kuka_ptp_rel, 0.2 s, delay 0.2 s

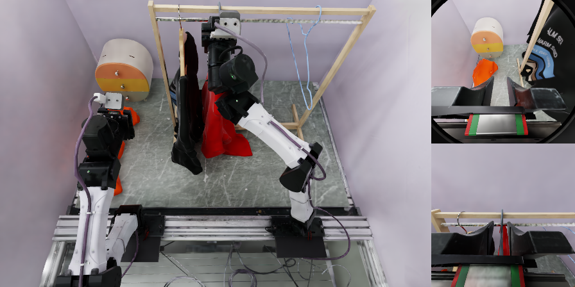R joints 52 115 129 26 43 -29, 416 24 576, 88 2 47, 2 -100 0, 36. L joints 2 41 53 -24 0 6, 279 316 320, 98 2 -21, 0 -100 -9, 37. Camera -176 48 949, 50 -4 -86, 0 -100 4

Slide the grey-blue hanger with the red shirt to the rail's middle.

R: PTP_REL {A1 -0.04, A2 -0.19, A3 -0.16, A4 0.01, A5 -0.11, A6 0.07}
R: GRIP(19.9)
L: PTP_REL {A1 -1.54, A2 2.43, A3 5.05, A4 -0.13, A5 -1.34, A6 -0.35}
L: GRIP(35.7)
